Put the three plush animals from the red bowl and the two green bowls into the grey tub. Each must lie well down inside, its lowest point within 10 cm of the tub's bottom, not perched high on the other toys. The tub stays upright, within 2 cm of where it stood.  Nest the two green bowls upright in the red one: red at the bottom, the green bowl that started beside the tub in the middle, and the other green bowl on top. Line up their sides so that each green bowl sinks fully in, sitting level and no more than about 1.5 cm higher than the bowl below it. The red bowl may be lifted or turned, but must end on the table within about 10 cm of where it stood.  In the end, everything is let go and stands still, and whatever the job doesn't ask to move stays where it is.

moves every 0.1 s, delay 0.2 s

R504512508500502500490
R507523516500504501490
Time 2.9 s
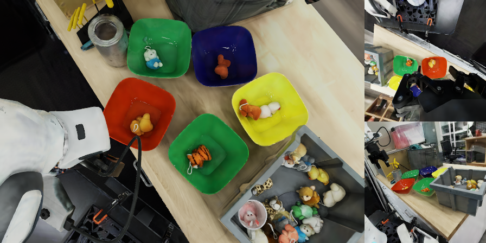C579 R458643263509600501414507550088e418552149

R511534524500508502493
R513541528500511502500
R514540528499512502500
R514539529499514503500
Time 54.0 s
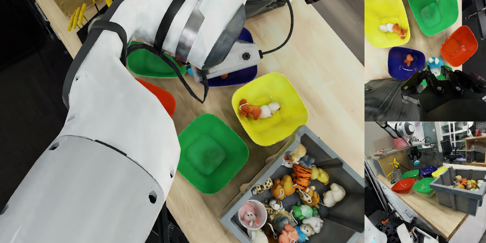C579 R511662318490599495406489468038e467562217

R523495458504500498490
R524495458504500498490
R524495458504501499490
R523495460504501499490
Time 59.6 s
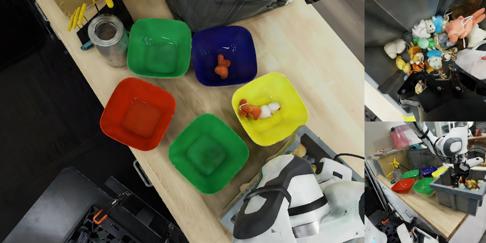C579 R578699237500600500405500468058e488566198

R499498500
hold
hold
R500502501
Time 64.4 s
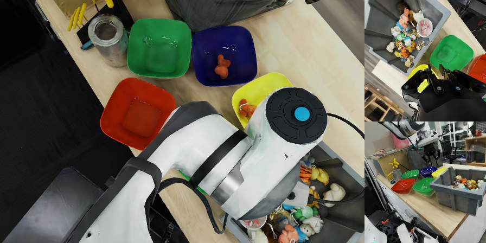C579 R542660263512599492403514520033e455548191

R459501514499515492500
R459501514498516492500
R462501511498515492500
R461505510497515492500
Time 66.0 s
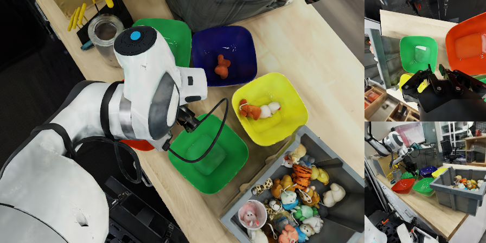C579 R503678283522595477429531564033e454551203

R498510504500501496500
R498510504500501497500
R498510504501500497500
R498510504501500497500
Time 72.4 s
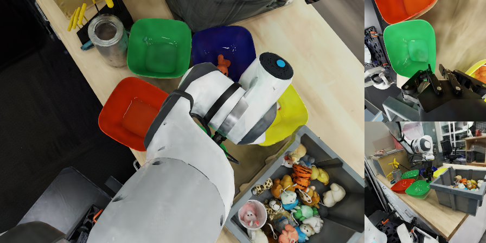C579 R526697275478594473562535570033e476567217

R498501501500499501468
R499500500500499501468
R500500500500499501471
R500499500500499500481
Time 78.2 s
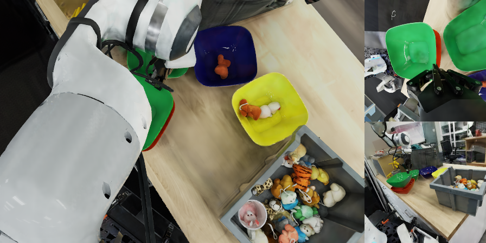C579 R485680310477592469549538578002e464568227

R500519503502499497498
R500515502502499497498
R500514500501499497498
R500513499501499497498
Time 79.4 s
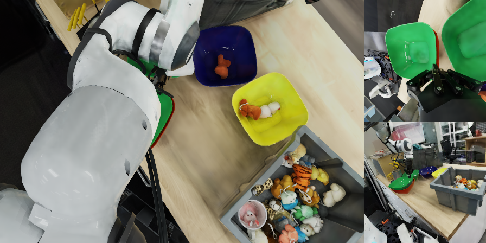C579 R484691311476592469549539578002e466573231

R501504498501499496498
R500503497501499497498
R500501496
R501498496
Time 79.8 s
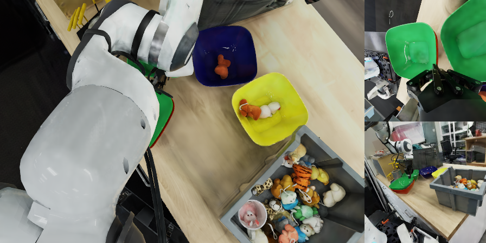C579 R484693312477593470550538578002e466573231

R501496497
R502497497
R501498498
hold
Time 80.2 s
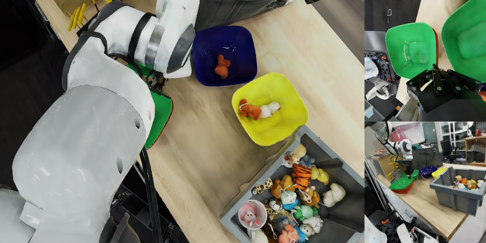C579 R484693311479593471550536579002e464572231

hold
hold
hold
R500501500500500500524
R500501500500500500524
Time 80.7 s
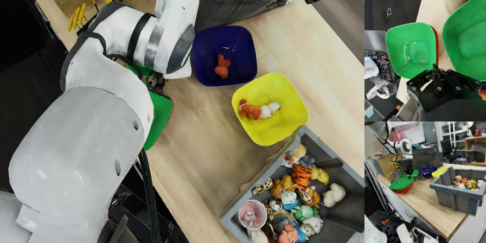C579 R484692311479593470550536579002e464571231

R500501500500500500521
R500500501500500500512
hold
hold
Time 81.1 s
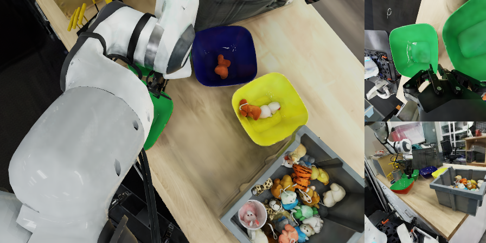C579 R484692311479593470550536579025e464571231

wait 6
R502491504
R504481507
R505474508503497499500
R504469505506494499500
R503471502510490498500
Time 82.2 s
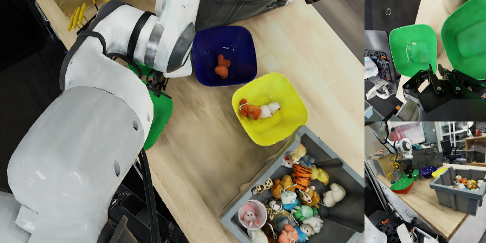C579 R485691312480594472550535579027e464571230

R503475499514486497500
R504482496517484496500
R506486493518483496500
R509490492518482496500
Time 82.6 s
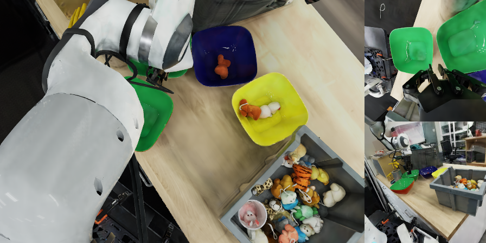C579 R486683316486597481545524586027e462566226

R512492493518482495500
R513496494518482495500
R513499495518483495500
R512503496518483495500
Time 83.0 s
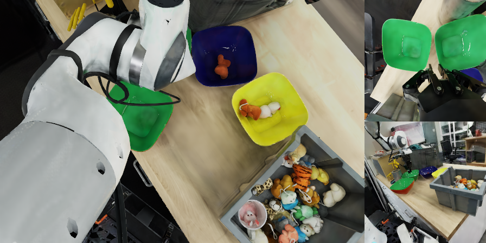C579 R489680318493600498532504595027e459560218

R510505498519483496500
R507508499519483496500
R505509499518484497500
R503507497513488497500
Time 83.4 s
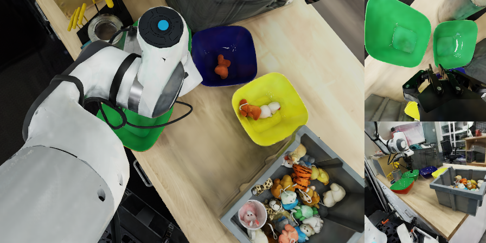C579 R493680319498599514518487598027e459557214

R502506496509491498500
R501505498507493499500
R501505500507493499500
R502507501507494499500
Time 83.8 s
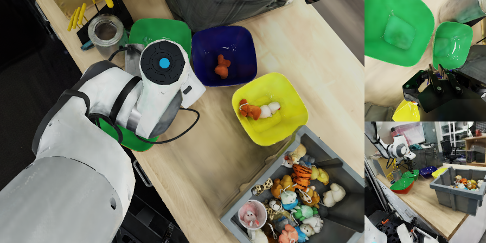C579 R494683320500596528504472596027e460556212

R503508501507495499500
R503508500505496500500
R503507500503497501500
R503505500
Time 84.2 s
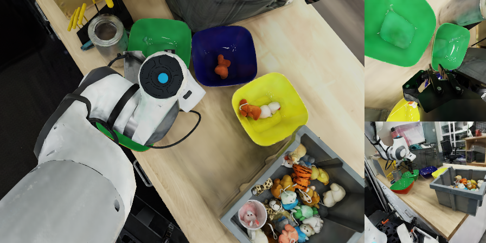C579 R494684321500594535498465594027e461556212

R503504501
R503503501
R503504501
R503504501
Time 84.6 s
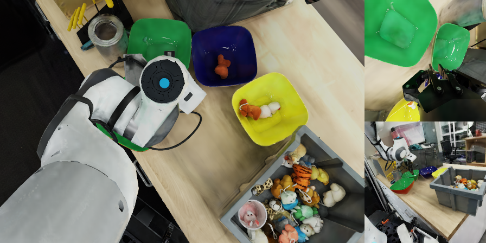C579 R494685320499593536497464593027e462557212

R502503501
R501502501
hold
R500499502
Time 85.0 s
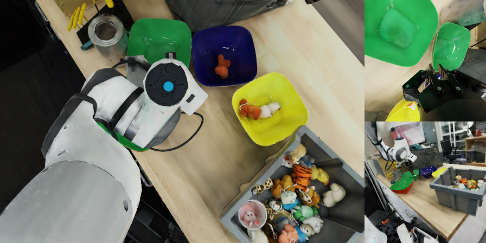C579 R495686320498593537496463593027e463557212

R500498502
R500498502
R501499501
hold
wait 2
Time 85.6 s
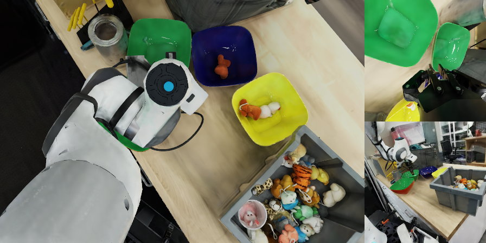C579 R495686321498593537496463593027e463557212

R500506502
R500512504
R500517506
R500521508500501499500
R500522509
R500522509
R500520508
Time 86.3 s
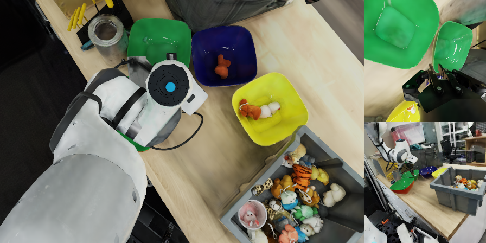C579 R495690321498593537497463593027e465559214

R500518507
R501512505
R501507504
R501503503
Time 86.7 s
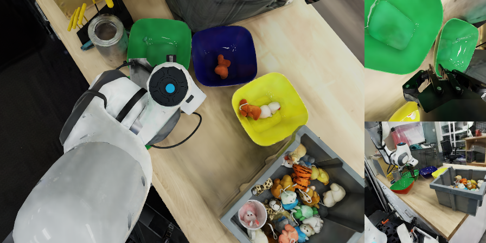C579 R494695323497593537497463593027e467562218

R501501503
R501501502
hold
hold
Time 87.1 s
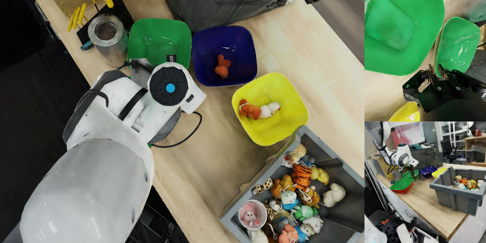C579 R494696323498593537497463593027e467563219

hold
R500500500500501500474
R500500500500501501474
R500500500500500501478
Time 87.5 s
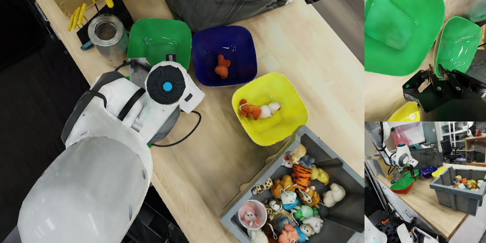C579 R494697324499593537497463593025e466563220

R500500500500500500488
hold
hold
hold
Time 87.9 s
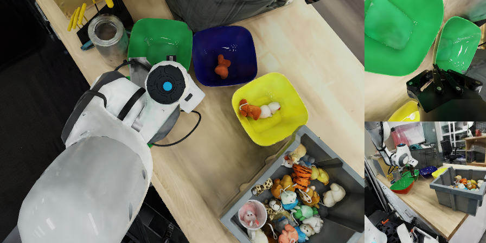C579 R495696324499593537497463593003e466563220

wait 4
R500495497
R500488495
R500482493
R500475491
R501467488
R500461484
R500455479
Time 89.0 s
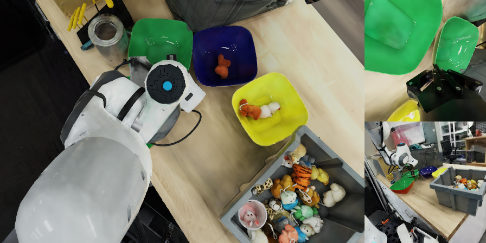C579 R495695324500593537497463593003e466563219

R499452476
R498448468
R498445462
R498447458
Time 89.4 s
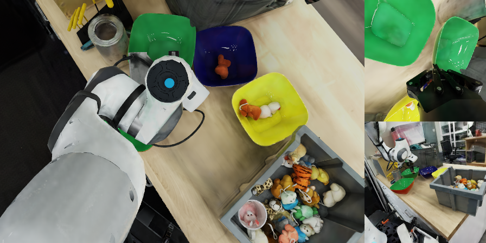C579 R497685322500593538498462593003e463558213

R498450456
R496463464
R495476473
R493487482
